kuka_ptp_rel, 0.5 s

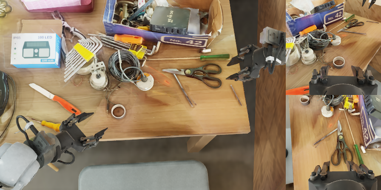R joints 41 31 -109 87 51 -10 -42, 476 -263 105, 8 41 -91, 98 -19 0, 44. L joints 82 -38 -14 -118 -22 27 19, 345 129 90, 49 -58 -65, -76 -64 0, 62. Camera 116 11 1077, 29 -1 -96, -5 -100 0

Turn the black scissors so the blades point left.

END
